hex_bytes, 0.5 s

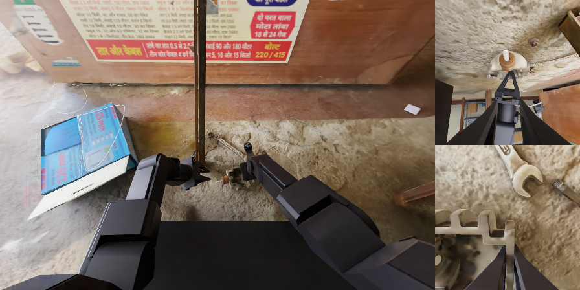R 132 766 306, -5 98 18, 97 0 23, 8. L -42 673 262, 72 68 17, -17 -6 98, 27. Base. Camera 802, -1 86 50, 100 1 0

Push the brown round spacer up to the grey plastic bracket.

8027F17FF800800800FFF7F67F78047FE7E57F2B7F800800800
